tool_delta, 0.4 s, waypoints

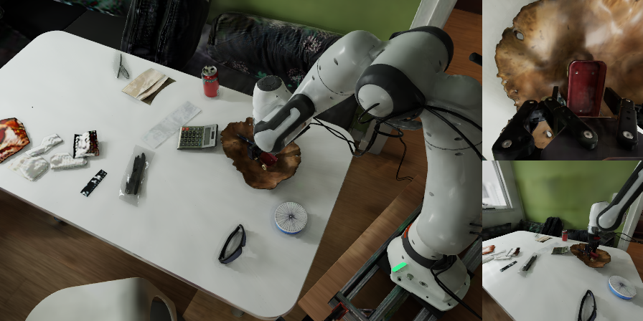R 71 1087 750, 1 100 -1, -77 0 -63, 71. Camera 1135, -1 83 55, 100 1 0

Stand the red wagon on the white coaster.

R499503501499499500486
